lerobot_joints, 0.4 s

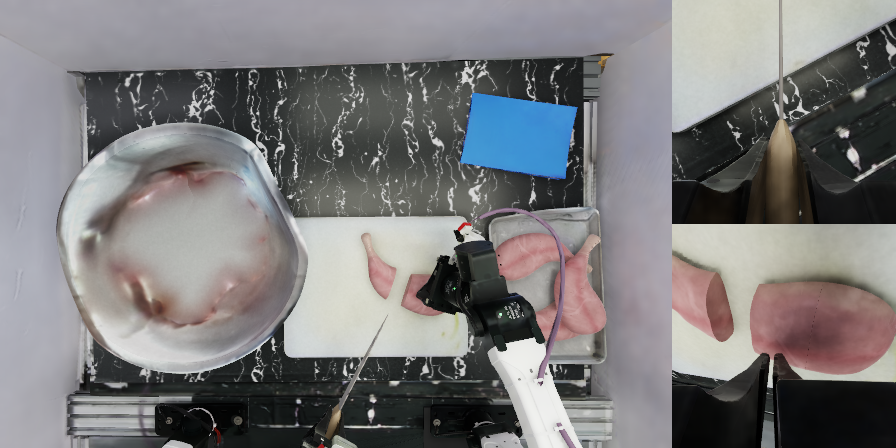R joints 12 101 70 -51 -16 32, 300 -176 69, 8 28 -96, -29 -91 -29, 6. L joints -95 76 52 -36 -47 -54, 77 6 133, 70 -40 -59, -46 -88 6, 20. Camera 455 0 852, -2 1 -100, 0 -100 -1
{"right_j1.pos": 12.4, "right_j2.pos": 100.7, "right_j3.pos": 70.5, "right_j4.pos": -51.4, "right_j5.pos": -15.6, "right_j6.pos": 31.9, "right_grip.pos": 6, "left_j1.pos": -94.5, "left_j2.pos": 76.3, "left_j3.pos": 52.3, "left_j4.pos": -36.3, "left_j5.pos": -46.7, "left_j6.pos": -54.1, "left_grip.pos": 23}

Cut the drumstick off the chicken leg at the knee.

{"right_j1.pos": 17.1, "right_j2.pos": 96.2, "right_j3.pos": 69.5, "right_j4.pos": -47.2, "right_j5.pos": -11.4, "right_j6.pos": 27.7, "right_grip.pos": 92, "left_j1.pos": -103.9, "left_j2.pos": 68.3, "left_j3.pos": 44.2, "left_j4.pos": -47.9, "left_j5.pos": -48.6, "left_j6.pos": -63.7, "left_grip.pos": 0}
